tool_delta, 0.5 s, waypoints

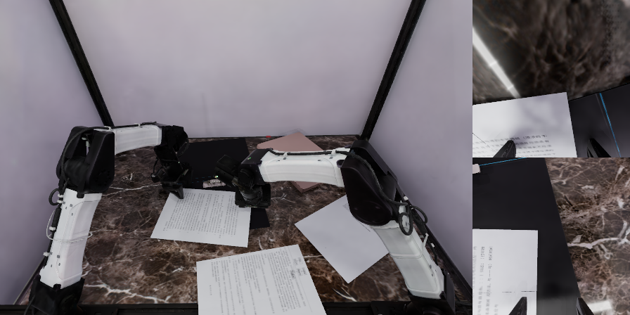R 47 609 511, 13 88 45, 99 -9 -12, 41. L -202 641 594, 22 97 -8, 30 1 95, 59. Camera 657, -2 64 77, 100 2 0

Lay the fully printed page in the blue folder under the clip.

R509484480509503503501 L500481524510500499499
